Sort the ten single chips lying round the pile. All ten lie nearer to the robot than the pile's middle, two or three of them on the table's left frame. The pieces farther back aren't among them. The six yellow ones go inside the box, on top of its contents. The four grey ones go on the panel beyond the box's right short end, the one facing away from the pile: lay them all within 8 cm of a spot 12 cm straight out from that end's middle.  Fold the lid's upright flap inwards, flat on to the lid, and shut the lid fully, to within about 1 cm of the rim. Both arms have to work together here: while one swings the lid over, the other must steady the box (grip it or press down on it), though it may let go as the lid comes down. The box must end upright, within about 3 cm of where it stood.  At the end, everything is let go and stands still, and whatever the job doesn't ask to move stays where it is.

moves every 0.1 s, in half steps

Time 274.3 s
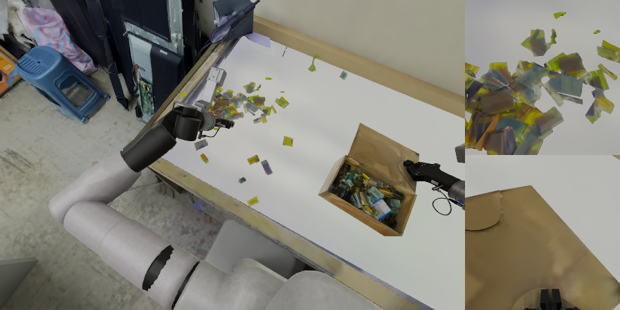C570 R645672309472564571593500537003e641623186 L496675348537582545589484456035e412629266

L562516485500508496490e518514523
L563516483500510496490e519510526
L561514483501510497490e520508528
L562512481499510498490e521504530
L560510482500512500490e522502531
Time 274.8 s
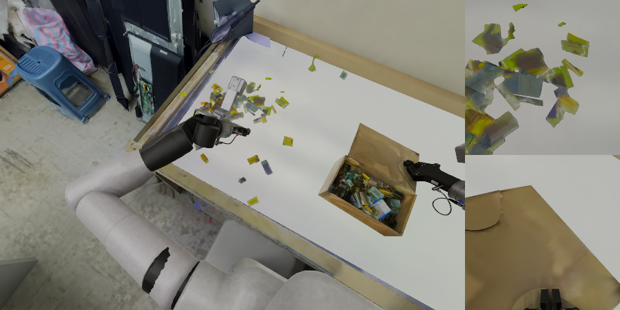C570 R645672309472564571593500537003e641623186 L510680343542581541585482450035e416631271

L558508483503512501490e521498530
L554508483503510501490e521494530
L549506483504510503490e520492528
L543504483506510504490e519490526
L539504485506510504490e519486526
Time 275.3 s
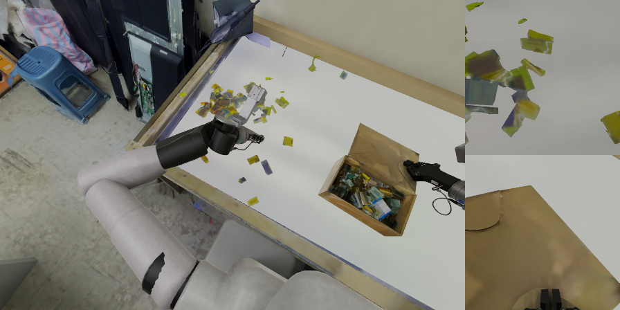C570 R645672309472564571593500537003e641623186 L524683338544581539580485441035e422629279

L533506486504510505490e519484524
L528504489505510506490e519482524
L524504490505508506490e518482523
L519502493505506506490e514482520
L515502495507506505490e513480518
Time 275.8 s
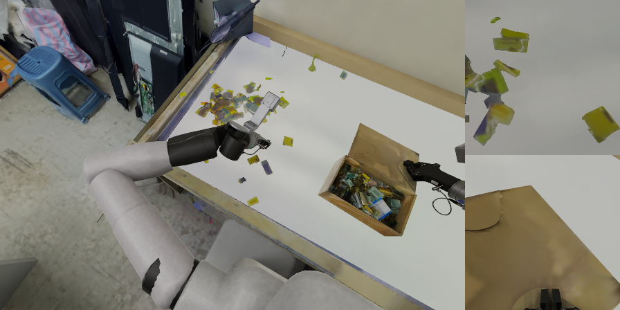C570 R645672309472564571593500537002e641623186 L530685335542582539576492436035e426625285

L512502497507506505490e512480514
L507504496505506506490e511482513
L506502499505504506490e510484511
L504500500504504505490e507484510
L502500499504504503490e505486506
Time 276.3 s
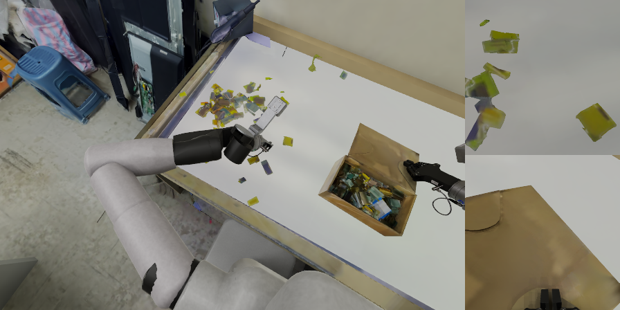C570 R645672309472564571593500537002e641623186 L531686334540582541574498432035e428621288

L501500502504502503490e504490505
L499500503e504492505
Le504496503
Le501498502
hold
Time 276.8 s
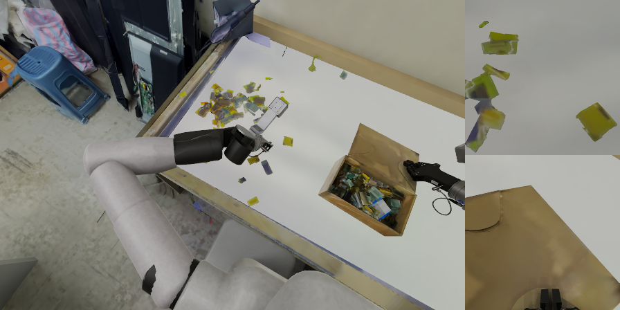C570 R645672309472564571593500537002e641623186 L531686335539582542573500432035e428619288

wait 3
L500500500501500502514
L500500500501500502511
R500498500 L501498497501500502509
hold
R500474500500500500540 L501476497
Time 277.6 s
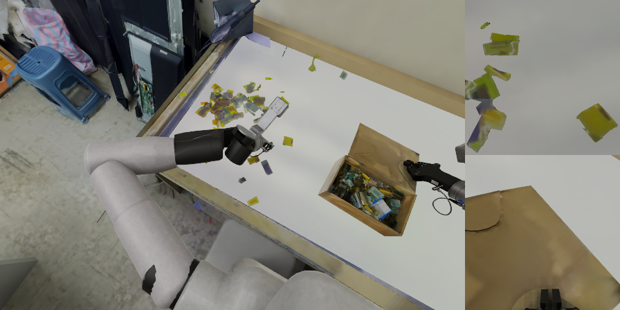C570 R645672309472565571593500537008e641623186 L531685334538582542573501432045e429619288

R500452500500500500540 L500452500
R501458502502500499535 L503460505
R501482502502500499517 L501482506
R500498500500500500507
hold
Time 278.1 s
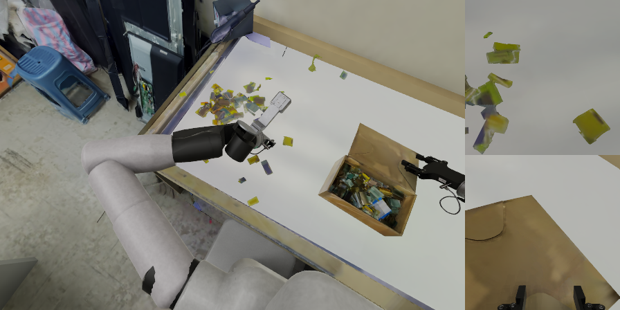C570 R645666310472564571593500537049e641621185 L531680335539582542573501432045e428617288

hold
hold
L485500519500492500500e497496499
L446500567502468499500e493486495
L386498627506436499500e486476489
L322494660509412500500e479470484
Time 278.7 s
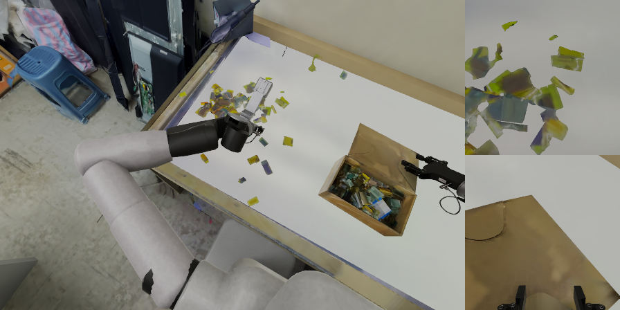C570 R645666309472564571593500537049e641621185 L515680352524581554591501458045e426615287

L270490657511398499500e474468479
L240486628511392499500e472470476
L247486584507400501500e477476476
L291488542506418499500e481484480
L368492518504448500500e487490486
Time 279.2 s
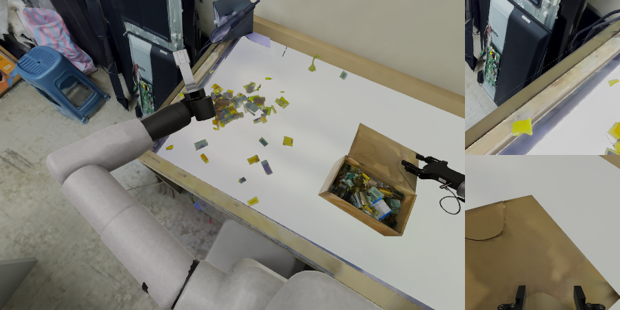C570 R645666309472564571593500537049e641621185 L458677374474577558592501540045e421609282

L446496504500480500500e496496495
L490498503
hold
hold
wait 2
R495500503e499500503
